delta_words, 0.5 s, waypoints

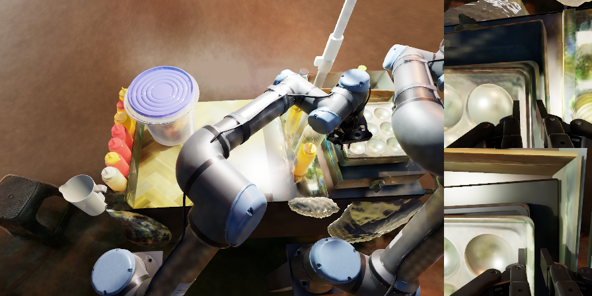R 672 815 652, -9 100 0, 99 9 3, 19. L 426 817 487, 26 96 -10, -97 25 -3, 19. Camera 984, -2 86 51, 100 2 0

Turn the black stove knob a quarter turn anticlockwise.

R up 70 near 10 cw 1 L up 60 near 10 open 1
